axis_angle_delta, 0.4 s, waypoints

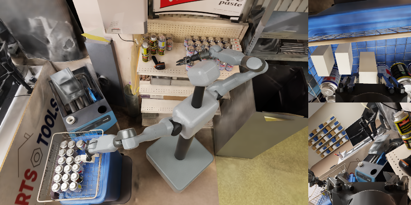R 372 -176 206, 52 78 -34, 56 -61 -56, 89. L 318 776 -151, 22 27 -94, -72 69 3, 39. Camera -381 694 1503, 39 -33 -86, -65 -76 0

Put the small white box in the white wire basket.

right position: 0.0 0.0 0.0; rotation: 0.93 -0.33 0.15 0.1; gripper: 8.9
left position: -0.4 -0.1 -3.8; rotation: 0.97 0.14 0.20 0.2; gripper: 0.0
